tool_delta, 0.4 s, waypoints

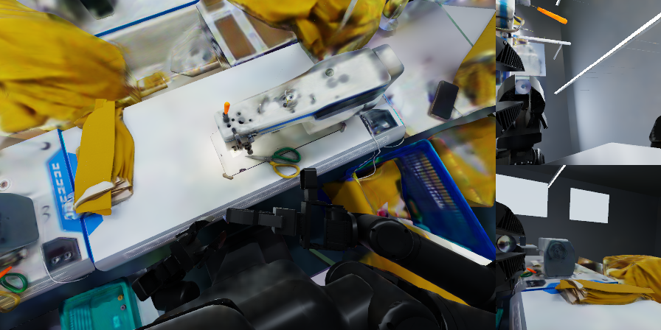R -36 470 -18, -99 4 10, 4 100 4, 19. L -78 490 -49, 65 -54 53, 64 1 -77, 35. Camera 699, 0 98 21, 100 0 0

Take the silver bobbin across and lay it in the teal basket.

R500500500500500500481 L501501530500500500501
